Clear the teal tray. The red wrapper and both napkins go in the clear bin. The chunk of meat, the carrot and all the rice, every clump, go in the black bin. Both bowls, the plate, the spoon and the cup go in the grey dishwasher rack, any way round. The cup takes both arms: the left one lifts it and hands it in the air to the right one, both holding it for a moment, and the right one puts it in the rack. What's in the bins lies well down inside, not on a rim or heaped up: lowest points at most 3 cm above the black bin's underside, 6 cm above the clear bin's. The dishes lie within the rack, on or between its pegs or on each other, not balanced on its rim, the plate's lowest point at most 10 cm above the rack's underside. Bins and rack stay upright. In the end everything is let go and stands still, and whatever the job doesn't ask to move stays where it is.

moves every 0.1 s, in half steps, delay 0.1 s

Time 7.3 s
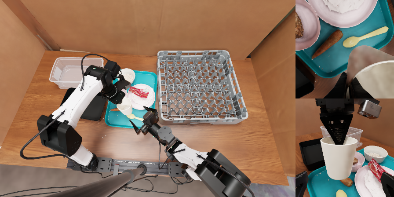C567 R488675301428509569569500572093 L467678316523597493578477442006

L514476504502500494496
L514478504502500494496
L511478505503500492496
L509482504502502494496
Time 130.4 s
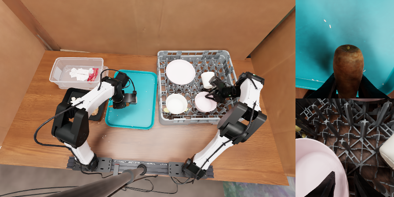C567 R587691332445580522560520577045 L462704322503600498513498401027

R502492501 L415486523500464500490
R503460502509498494500 L414484525501462498490
R502430504516498494500 L416482526503460499490
R503432507517498492500 L444484520504472498490
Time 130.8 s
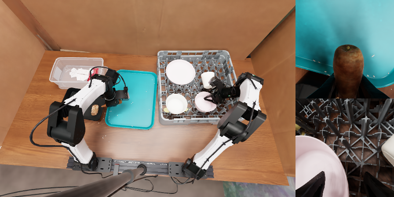C567 R587692331444580521560521578048 L449703325503600497530497405027

R505404511524500489500 L451490516504476498490
R504380512529500488500 L455492514503476499490
R504362512532500488500 L446494517503474499490
R505380515531500489500 L457494515503478499490
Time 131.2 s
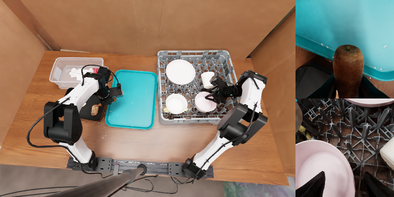C567 R587682332447581525559515579048 L442703327503600499540498408027

R504384512528502490500 L450504515501476498490
R504384508523502494500 L441514516501472498490
R504392505522502493500 L442518515500472500490
R506416509522502493500 L439532517498470499490
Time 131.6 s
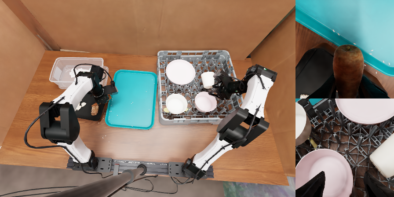C567 R587670333449580531559507580048 L435702329503600500550498413027

R503444502515502495500 L432546520498468499490
R503454499514502497500 L438548514496470499490
R503454502514502497500 L447560508494474498490
R503454502514502497500 L457568507496476499490
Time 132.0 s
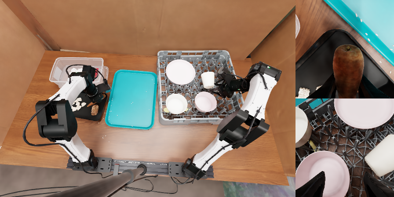C567 R587668333449580532559505580048 L427706333503600502560500420027

R503454502512502496500 L466574501494482498490
R502460501511502498500 L474578485489486498490
R500470500508502498500 L483570475488490500490
R498484499 L488562471487492498490
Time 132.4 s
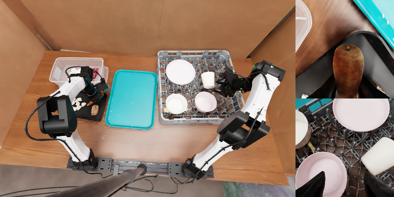C567 R587663333451579536560500580048 L423713336503600505564502423027

L488550471487492498518
L489544473488492500518
L489540473489492498513
L490540472488492500500
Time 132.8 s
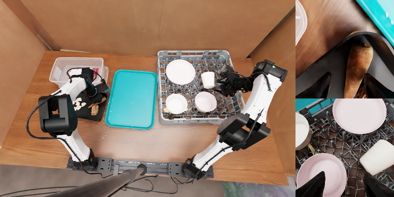C567 R587662333451579537560500580048 L423714336503600505564502424043

L488530471488492500500
L490518472488492500500
L488490475488494500500
L489462481491496499500
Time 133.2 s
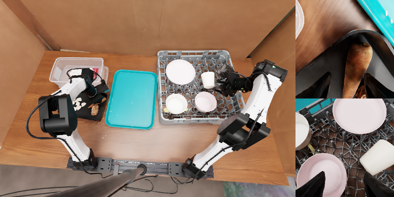C567 R587662333451579537560500580048 L424714333503600501565499424044

L488434497
L489418517509496501500
L490416519512496500500
L489422517512496500500
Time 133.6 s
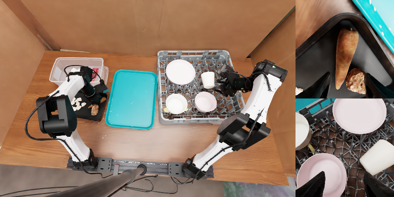C567 R587662333451579537560500580048 L423706332504600496566495425044

L491438513509496501500
L491448511509496501500
L492454509507496500500
L492456509507496500500
